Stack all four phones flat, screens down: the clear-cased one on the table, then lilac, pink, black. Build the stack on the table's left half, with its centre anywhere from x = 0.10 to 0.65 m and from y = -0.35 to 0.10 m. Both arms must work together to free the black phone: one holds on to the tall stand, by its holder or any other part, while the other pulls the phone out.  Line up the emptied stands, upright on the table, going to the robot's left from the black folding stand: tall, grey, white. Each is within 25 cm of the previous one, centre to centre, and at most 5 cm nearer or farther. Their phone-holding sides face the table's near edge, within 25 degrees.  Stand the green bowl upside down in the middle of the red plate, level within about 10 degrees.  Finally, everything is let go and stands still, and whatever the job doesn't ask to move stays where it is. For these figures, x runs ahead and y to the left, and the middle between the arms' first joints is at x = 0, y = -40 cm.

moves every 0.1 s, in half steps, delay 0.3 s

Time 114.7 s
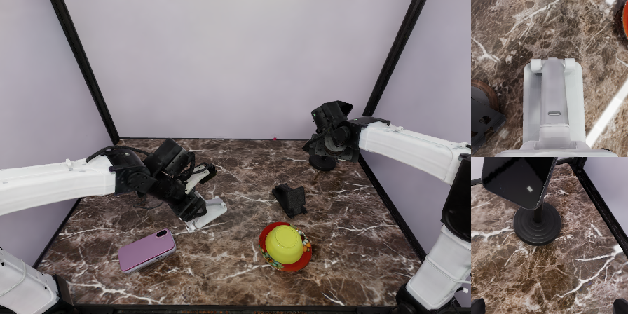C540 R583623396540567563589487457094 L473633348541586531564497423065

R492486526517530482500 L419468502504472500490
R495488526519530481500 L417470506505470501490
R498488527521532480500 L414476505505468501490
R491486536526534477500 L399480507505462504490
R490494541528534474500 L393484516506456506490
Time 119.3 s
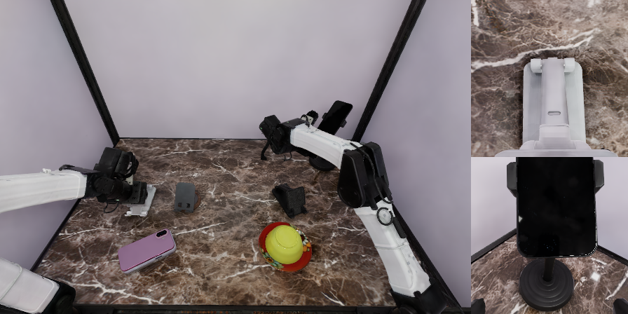C540 R577627417580528554558489419094 L420654373502585553600499497065

R551458542 L502496503
R544480541 L502468487
R538496540 L502446476
R531506535 L502430464
R515504528 L503436470
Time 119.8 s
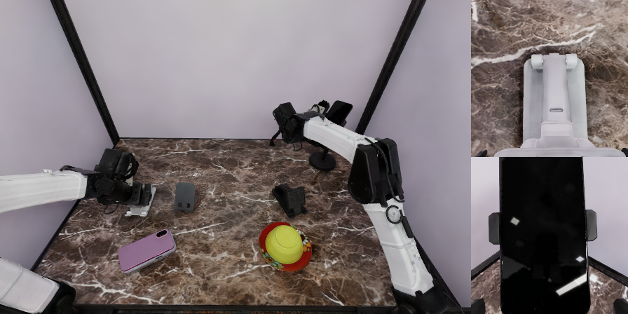C540 R588620423581528552556489418094 L420655372502585552600499498094

R502500520504494500500 L502442473
R494496513504496500500 L503452475
R491496508 L503452475
R492492510505498501500 L504450479
R492492507505498501500 L504452484
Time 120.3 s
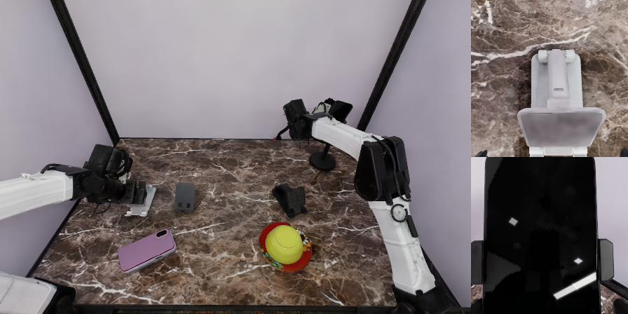C540 R593621426581528552557486419094 L418647367502585553600499497094

R492494507 L505460485
R493496504 L503462486
R497498502 L504462488
L503458489
L504460491
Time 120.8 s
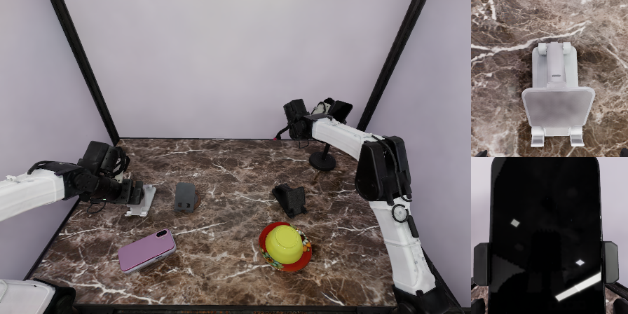C540 R593621428580527553558488419094 L419643364502586552600499496094

L504466495
L503472498
L504476500
L503474501
L504474502
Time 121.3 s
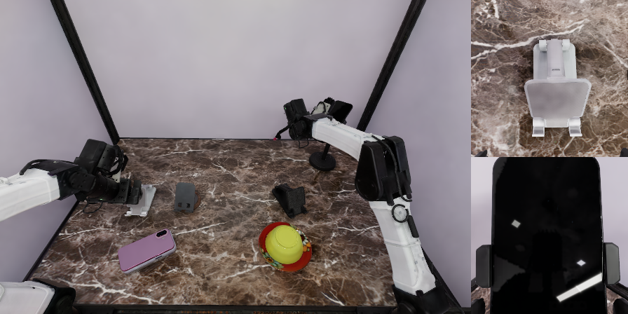C540 R593620428580527554558489419094 L418640362502586552600499497094

L504476502
L503484501
L499496498
hold
hold
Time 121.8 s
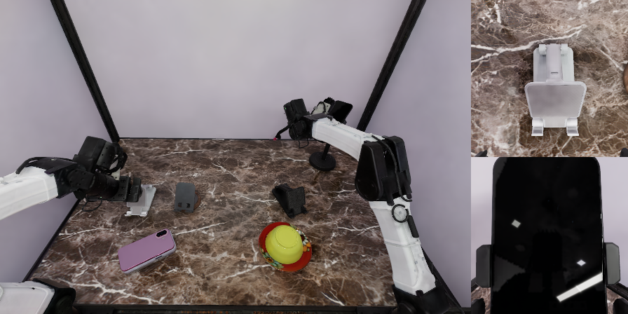C540 R593620428580527554558489419094 L419637363502584554600499497094

hold
hold
R500500500500500500460
R500500500500500500460
R500500500500500500460
R500500500500500500460
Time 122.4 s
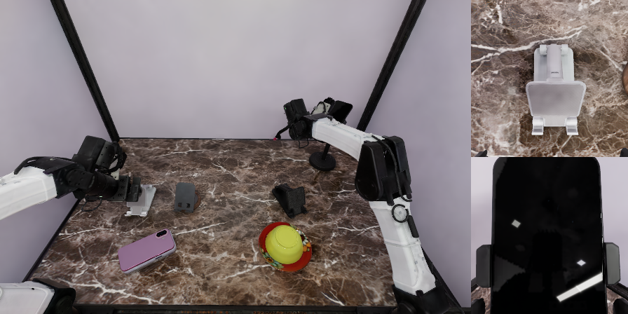C540 R593620428580527554558489419075 L419637362502585553600499498094

R500500500500500500460
R500500500500500500460
R492476498 L532496499505510492490
R485454495502498499490 L563490499510520485490
R482448494 L567490499510522482493
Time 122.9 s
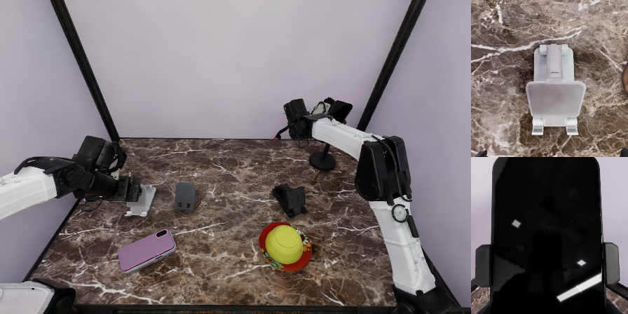C540 R593620428580527554558489419072 L419637362502585553600499498094

R466434486508498498490 L574492499513526478488
R447418478514496496490 L575498497514528477489
R446416476517496494490 L571504494514528480493
R437412470520494495490 L572502496514532480488
R438400463523494495490 L567496499516532481488
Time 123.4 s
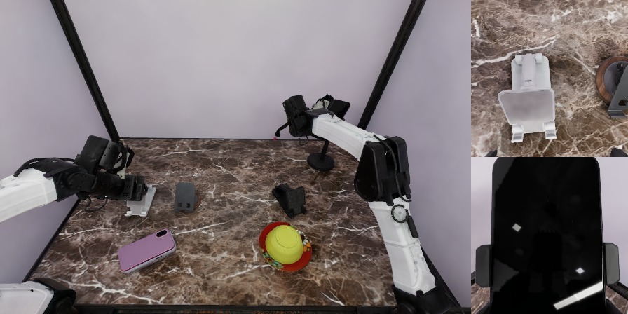C540 R588617427576532556562485423072 L428635362513581558599493487074

R441386456526494496490 L568496501519534481493
R464388459526500496490 L556498499515528486500
R466384455524498497490 L556496499518528487492
R467388452524498497490 L558494500518530487492
R458388446521496497490 L566498497520534486495
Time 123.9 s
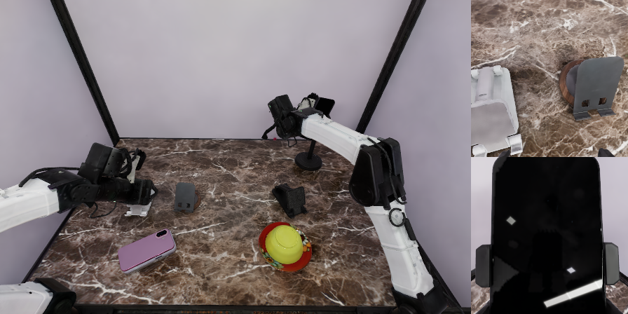C540 R573613423569531565571486431072 L438635362529574560595486472063

R469400453521498497490 L555498497516530488500
R465400449520496498490 L556496499518530487500
R465398446520494498490 L556498499518530487500
R461396439519490500490 L563502497521534488500
R473406448518494499490 L553504496515530491500
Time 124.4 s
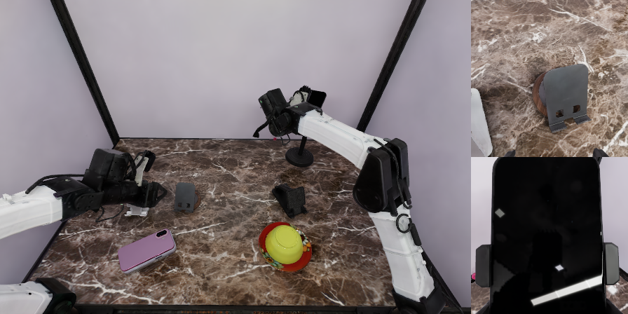C540 R562604417562530572577489438072 L446634362541567562590483459056

R467406445517490501490 L556502496517530490500
R465410446516488504490 L559500497519532489500
R458414441514484503490 L565502496522536487500
R468422451514488503490 L552504494517530490500
R462424448513484506490 L554500493521530488500
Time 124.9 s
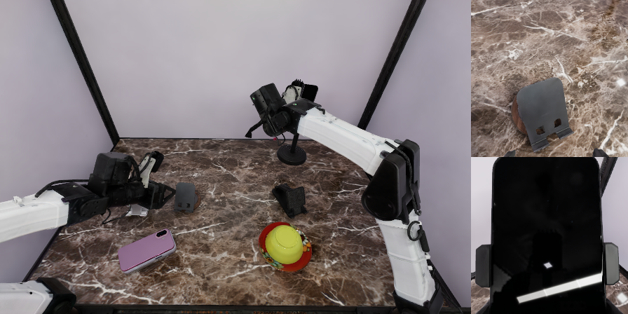C540 R553596409554530579584489447072 L454634363552558562582483446056

R461432447513482506490 L559496493522532487500
R456434443510478505490 L565498491525536487500
R444438438511474507490 L569502491527538486500
R435440439513472511490 L571500490528538485500
R438448444516474511490 L568496489530538484500
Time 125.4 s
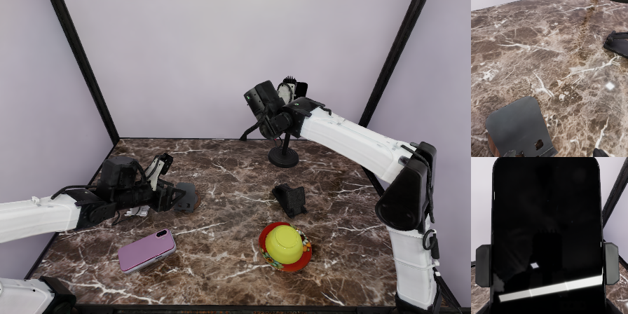C540 R543592399541533585591487461072 L462635363564550559573485434056

R438460448516474511490 L568498489529538482500
R438468451517474513490 L568498489531538481500
R437472454517474513490 L569500486531538481500
R437478454521474515490 L568506480531538481500
R437480454522476517490 L565506477533538480500
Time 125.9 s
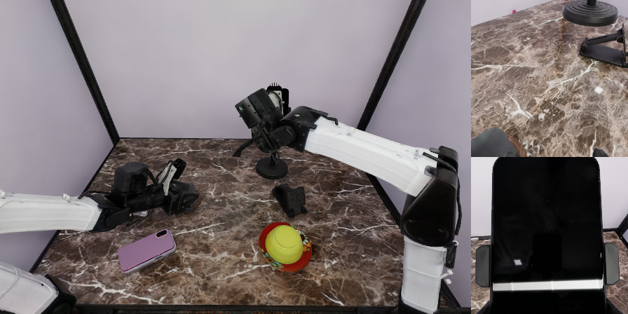C540 R530593387522537590597485483072 L472638364576539552560489421056

R440484455523476519490 L563508476533538480500
R456464473522486522490 L547500477527530483500
R458468474523488523490 L530486480522522487500
R462472472525488522490 L517472482519516489500
R462488460525486522490 L511474484515512491500
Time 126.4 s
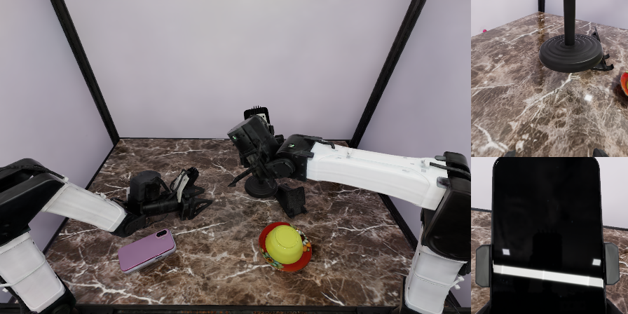C540 R518604376505539592598481503072 L483645363586529542546494411056

R467478469522488522490 L509486483510512494500
R466480471523490523490 L509492483507510496500
R472474477524492528490 L506498482504510500500
R478478476525494527490 L503506486501506502500
R481466484522496524490 L499510491
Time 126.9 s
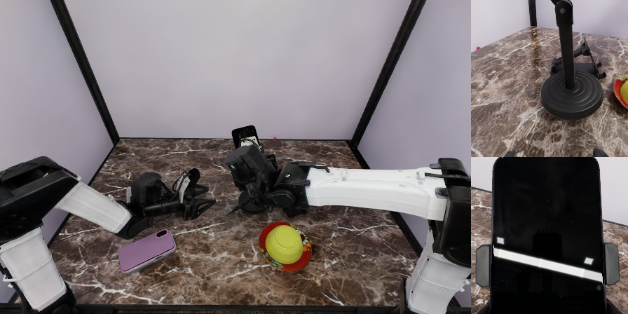C540 R513614368494538592597479514072 L485641363589521541542499409056

R483460491521498527490 L498508497
R486466497518500526490 L499506498
R491474496517502525490 L498504501
R488478496515502521490
R488480496514502520490 L499504503
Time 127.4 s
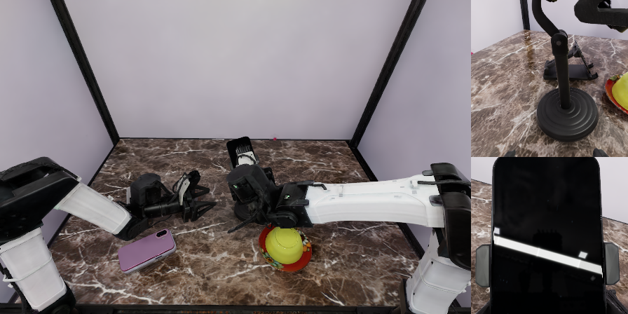C540 R511619364489535593596481519072 L485641361590520538539500408056

R489484497512502516490
R492488498511502514490
R493494500511502514490
R493498500510502513490
R493502500509502511490
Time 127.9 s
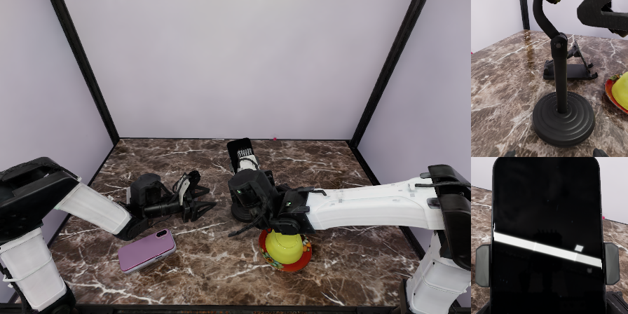C540 R511620364487532594597484519072 L485641361590521538539500408056

R493500500508502509490
R491500501507502508490
R491498501507502508490
R491498501507502508490
R490498499507502508490
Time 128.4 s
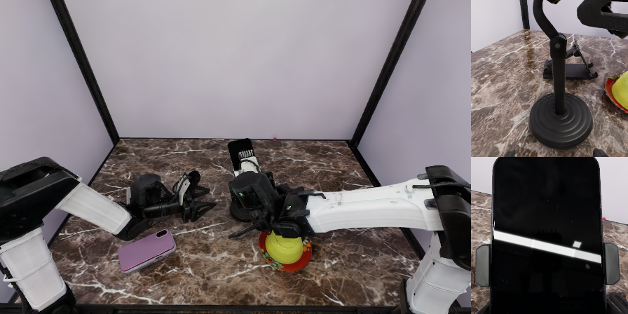C540 R511620364486530595597486518072 L485641361590521538539500408056

R491498501507502508490
R491498501504502507490
R494498501504502507490
R497496502503502505490
R498496501
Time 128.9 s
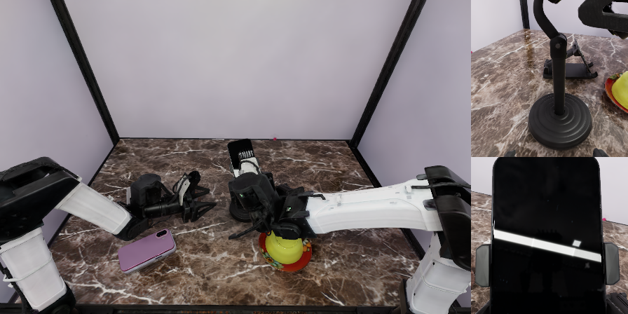C540 R510620363486528595597487518072 L485642361590521538539500408056

R499496503
R501496502
R501496502
R501494502
R501496502
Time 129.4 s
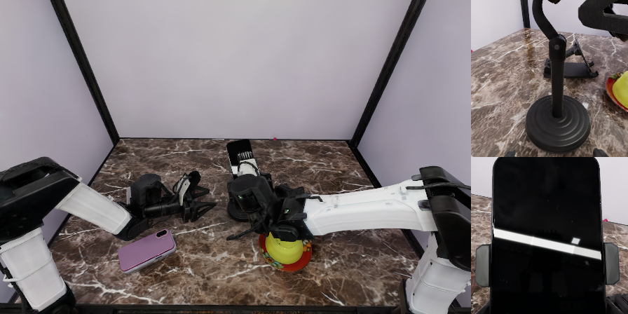C540 R510621363486527595598488518072 L485642361590521538539500408056

R501496502
R501496502
R501496502
R501496502 L526512508
R501496502 L550526517
R501496502 L559530520
R501496502 L567524522504500495500
R501496502 L568514527506496491500
R501496502 L560504527508496490500
R500496500 L557502524506496491500
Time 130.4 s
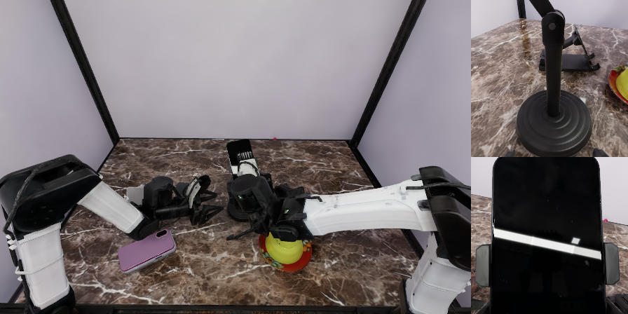C540 R510621363486527595598488518072 L494651363590526536538499407056

R501496502 L548496522505496490500
R501496502 L547492523505496490500
R500496500 L539492518504498491500
R501496502 L532490514503498493500
R500496500 L527486514503498493500
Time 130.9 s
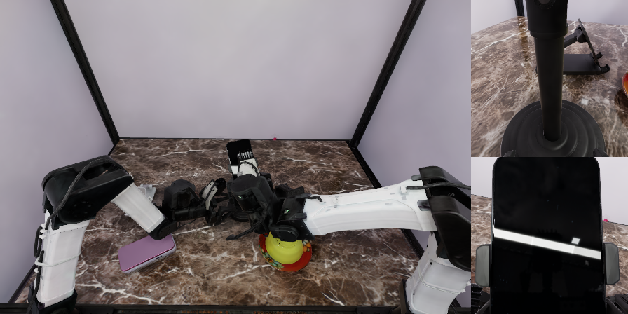C540 R510621363486527595598488518072 L504656367590524537539500408056

L525486511501498495500
R500496500 L524492509
R500496500 L520498506
L520500506
L519502507
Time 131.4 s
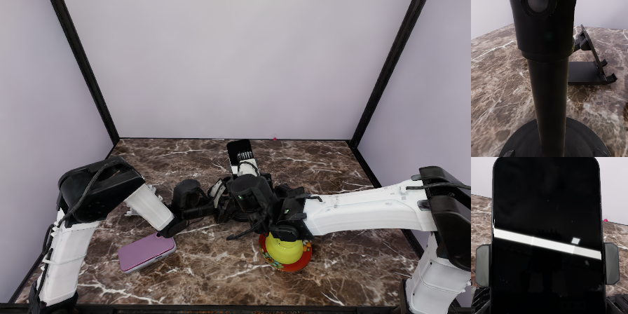C540 R510621363486527595598488518072 L509655369590521538539501408056

L515500505
L509498504
L504498500
L504496500
L504496500
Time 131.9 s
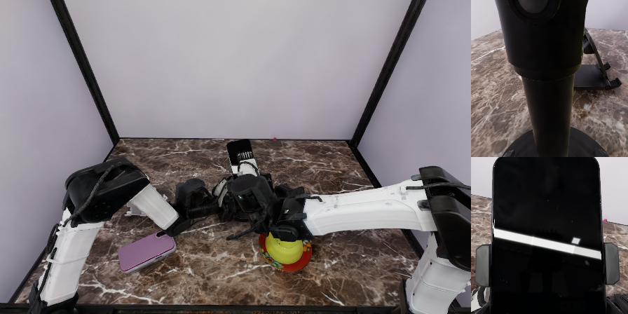C540 R510621363486527595598488518072 L511656370590522538539501408056

L504496500
L504496500
L504496500
L502498499499500498460
L500498500500500500460
L500500500502500499460
L500500500502502499483
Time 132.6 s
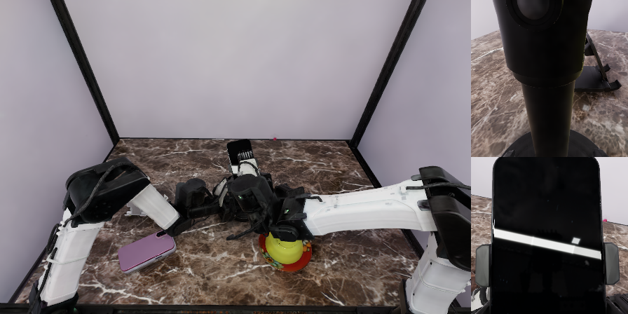C540 R510621363486527595598488518072 L512655370590521538539500408040

L499500498502502499484
L500500500502502499484
L499500498502502499484
hold
hold
hold
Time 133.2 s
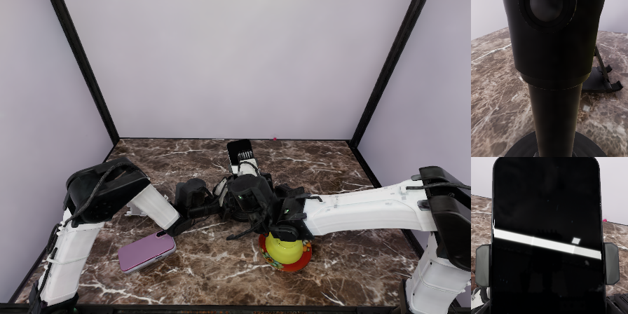C540 R510620363486527595598488517072 L512655370590521539540500408017

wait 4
L502500496
L502500496
hold
R503520486501496495490
R506544471500494488490
R510564454501492486490
R514582442499490482490
R519600430496490481490
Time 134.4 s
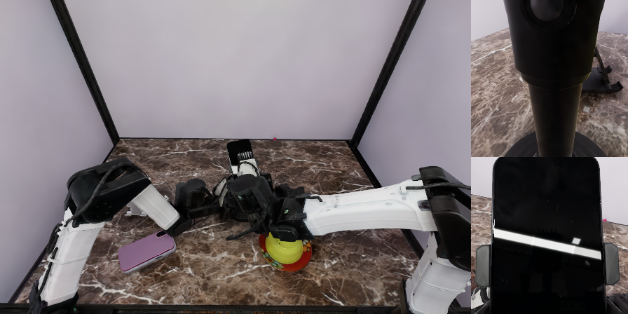C540 R510621363487527595598488517072 L512655370590520539539500408017

R521618422491488477490 L495500508496494500490
R517616431487486475490 L493500511493492500490
R514628431483484473490 L490502518493488500490
R515628432483484473490 L487502522491488501490
R518632429482484471490 L487502522493488500490
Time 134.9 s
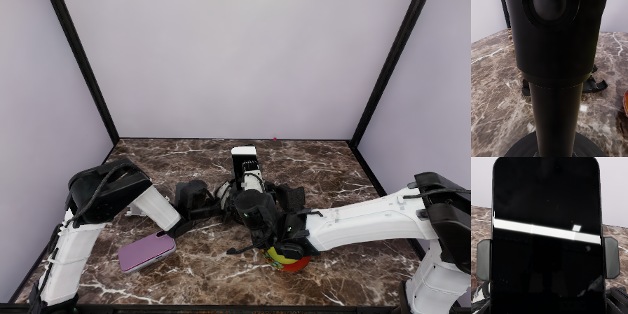C540 R512623356489519598599492513072 L514655366592519533533504406017

R516624437484484470490 L487502522493488500490
R514620442484484470490 L487502522493488500490
R515618444485484467490 L486502523493488500490
R515620444485484467490 L486502523494488501490
R515618444485484467490 L486502523496488500490
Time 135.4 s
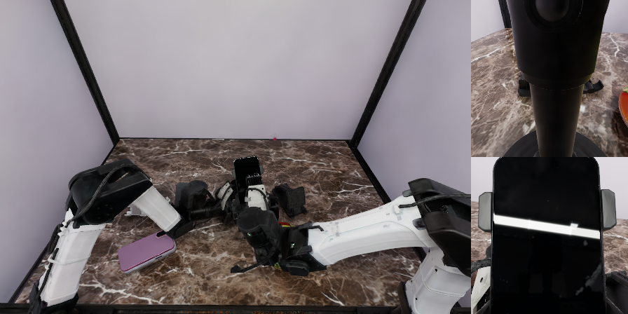C540 R513628351488519597599494514072 L514655366593520532533502405017

R515616447485484467490 L487500522497488502490
R515614447485484467490 L487500522498490501490
R516614449485484467490 L486500520499490503490
R517612450487484466490 L488500519501492502490
R516608453487484466490 L488500519501492502490
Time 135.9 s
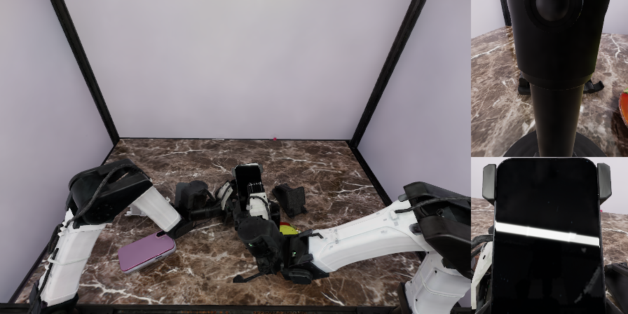C540 R514631348487519597599495514072 L514655366592520533534500406017

R515604458485484464490 L489500516501492502490
R515600463485484464490 L489500516501494502490
R515600463485484464490 L490500515501494502490
R515600463485484464490 L490500515501494502490
R515600463485484464490 L490500515501494502490
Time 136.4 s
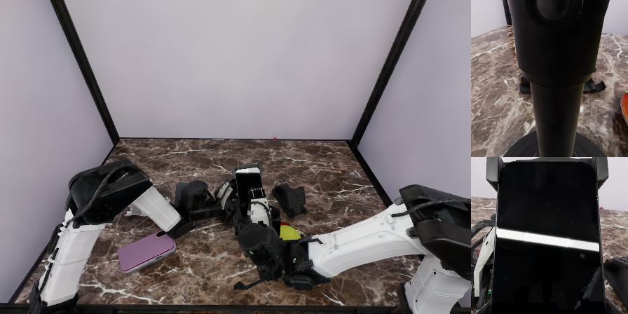C540 R514632347487518597599496514072 L514655366592520534535499406017

R515594467485486464490 L490500515501494502490
R513568483489488470490
R516524507494500487490 L519502470506514506490
R515496517 L530502454505522504490
R512488516503506501490 L528502457505520504490
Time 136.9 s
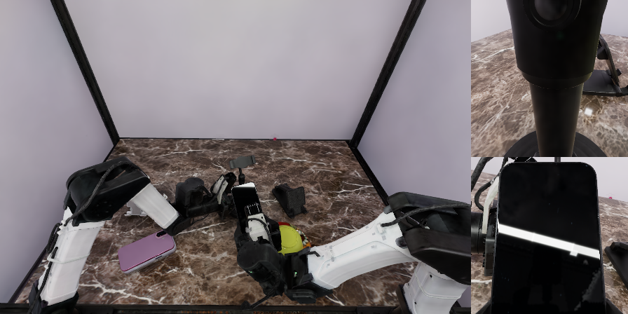C540 R514646339480527594595482525072 L508655375587520545547497412017

R510486513504506502490 L524500462504518502490
R504484507 L522500463503516501490
R502484503 L519498470500516500490
R501486502 L513498476502512499490
R501486502 L508498486500508500490
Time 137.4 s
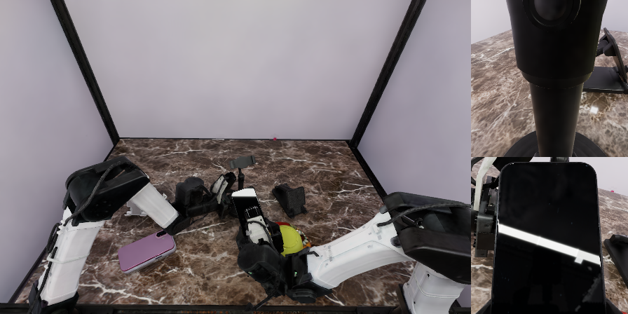C540 R515647341482528594595480524072 L510655373587521544545500411017

R501486502 L503498493
R501488502
R501490502
R501494502
hold
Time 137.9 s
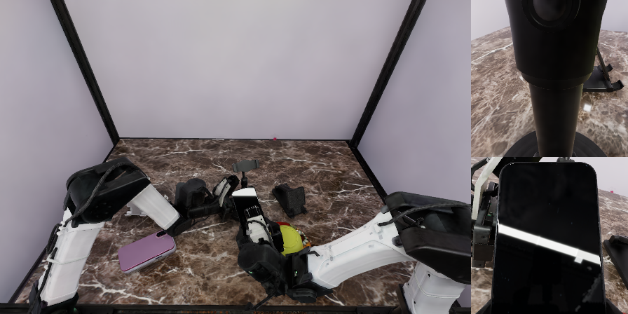C540 R516645341483528595595481523072 L512655370590521539540500408017

hold
hold
hold
hold
R499484475497490507490 L498498501502500499539
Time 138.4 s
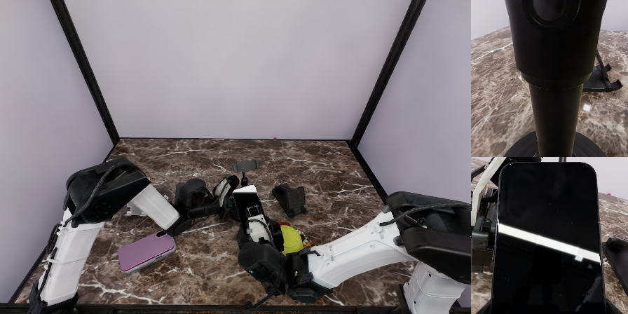C540 R516645341483527595596481522072 L512655370590521539540500408017

R500468449493482511490 L498498501502500499539
R500456430491474517490 L498498504501500497533
R494454417487466522490 L496492512502496496500
R495466414485464521490 L493490516504494495500
R496492432484468512490 L495490515505494497500
R494498443481470511490 L468484501505494497500
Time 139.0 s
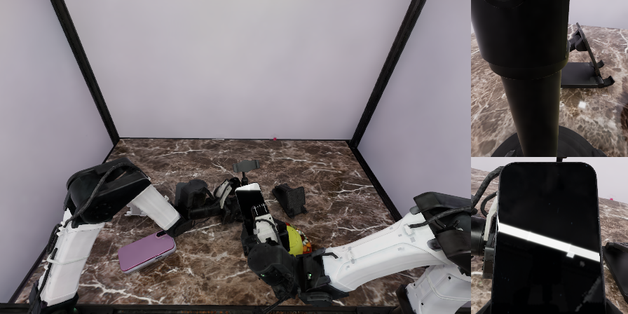C540 R517635335474524593595491529072 L512656368591523536537499407054

R492502451481472511490 L442480489505496497500
R493500450480470514490 L418474477503496498500
R490508460483476510490 L439464492506496494500
R487498459482474516490 L472460503509498492500
R484492458478470522490 L495470508509500492500
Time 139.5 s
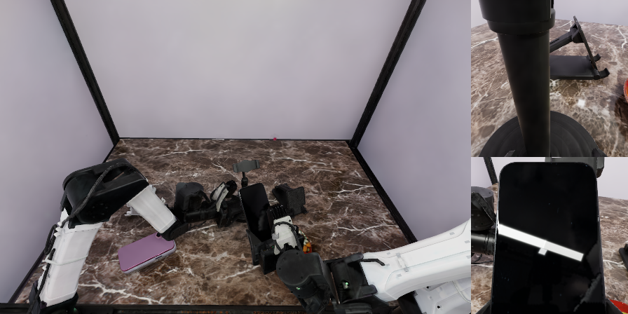C540 R518627326458524587591506542072 L506658365590526536538497408054

R484488458478468525490 L490466483497504490511
R482480462477470528490 L482448462487504487511
R476484468479472527490 L476432445480506482507
R472490473481472526490 L475418440474508476512
R472490477480472529490 L477424439469508476512
